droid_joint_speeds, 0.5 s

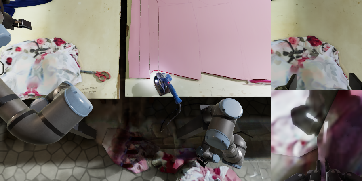R joints 153 -233 -48 1 89 107, -236 -659 65, 6 16 -99, 70 70 15, 9. L joints -44 -53 -111 -85 71 41, 369 572 1313, 47 1 -88, 1 -100 0, 87. Camera -243 -12 1979, 37 1 -93, 0 -100 -1

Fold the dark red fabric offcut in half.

[-0.22, 0.16, -0.25, 0.07, 0.16, -0.30, 1.00, 0.00, 0.00, 0.00, 0.00, 0.00, 0.00, 0.00]
